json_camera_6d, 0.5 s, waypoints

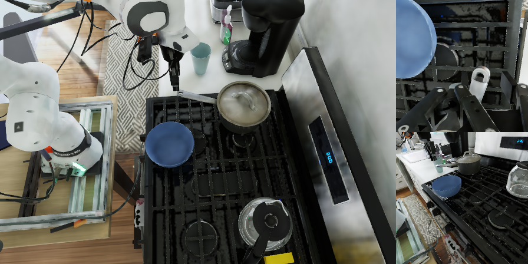R -77 -170 890, 1 63 78, -5 -77 63, 45. Camera 905, 0 -45 -89
{"arm": {"position": [-0.077, -0.170, 0.890], "rotation": [-0.999, 0.048, -0.024, -0.052, -0.774, 0.631], "gripper": 0.045}}

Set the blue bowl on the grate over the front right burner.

{"arm": {"position": [-0.114, -0.089, 0.863], "rotation": [-0.973, 0.203, -0.105, -0.224, -0.756, 0.615], "gripper": 0.045}}
